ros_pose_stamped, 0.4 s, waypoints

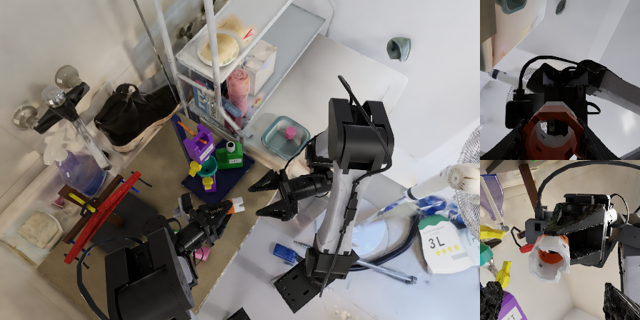R 216 -125 234, 35 93 -11, -88 37 31, 70. L 243 -56 227, 10 -98 -16, 26 -13 96, 32. Camera 71 30 987, 32 -23 -92, -58 -81 0
right_pose: {position: {x: 0.2164, y: -0.1254, z: 0.2337}, orientation: {x: -0.322, y: 0.671, z: 0.461, w: 0.483}}
right_gripper: {position: 0.0698}
left_pose: {position: {x: 0.2435, y: -0.0563, z: 0.2270}, orientation: {x: 0.749, y: 0.134, z: -0.048, w: 0.648}}
left_gripper: {position: 0.0324}

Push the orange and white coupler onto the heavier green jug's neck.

right_pose: {position: {x: 0.2352, y: -0.0870, z: 0.2264}, orientation: {x: -0.326, y: 0.675, z: 0.459, w: 0.476}}
right_gripper: {position: 0.0705}
left_pose: {position: {x: 0.2439, y: -0.0564, z: 0.2286}, orientation: {x: 0.749, y: 0.130, z: -0.044, w: 0.648}}
left_gripper: {position: 0.0000}
